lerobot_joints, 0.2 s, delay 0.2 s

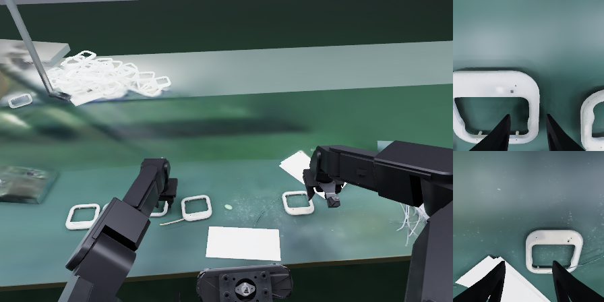R joints -82 35 112 -66 70 28 -59, 542 -285 82, 0 0 -100, 0 100 0, 49. L joints 54 -9 -41 37 39 11 -82, 596 187 19, 1 0 -100, -7 -100 0, 37. Camera -46 25 858, 72 -5 -69, -7 -100 -1
{"right_j1.pos": -81.8, "right_j2.pos": 34.9, "right_j3.pos": 112.0, "right_j4.pos": -66.1, "right_j5.pos": 69.9, "right_j6.pos": 27.8, "right_j7.pos": -59.3, "right_grip.pos": 49, "left_j1.pos": 53.8, "left_j2.pos": -9.1, "left_j3.pos": -40.7, "left_j4.pos": 37.0, "left_j5.pos": 38.6, "left_j6.pos": 10.8, "left_j7.pos": -81.8, "left_grip.pos": 37}

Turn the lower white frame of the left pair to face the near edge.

{"right_j1.pos": -81.8, "right_j2.pos": 34.9, "right_j3.pos": 112.0, "right_j4.pos": -66.1, "right_j5.pos": 69.9, "right_j6.pos": 27.8, "right_j7.pos": -59.3, "right_grip.pos": 50, "left_j1.pos": 53.9, "left_j2.pos": -9.2, "left_j3.pos": -43.8, "left_j4.pos": 36.7, "left_j5.pos": 42.2, "left_j6.pos": 11.5, "left_j7.pos": -81.1, "left_grip.pos": 39}
